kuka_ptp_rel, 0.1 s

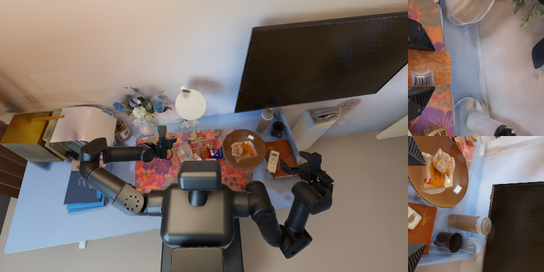R joints 25 -21 -76 -153 0 73 95, 271 -454 275, 76 30 -58, 38 -93 2, 108. L joints -102 60 -133 -128 115 -7 61, 479 214 75, 62 8 -78, 4 -100 -7, 56. Camera -154 -27 1282, 47 1 -88, 0 -100 -1

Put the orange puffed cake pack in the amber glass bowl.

L: PTP_REL {A1 -1.76, A2 -1.31, A3 0.72, A4 -1.90, A5 1.15, A6 1.74, A7 2.68}
L: GRIP(53.7)
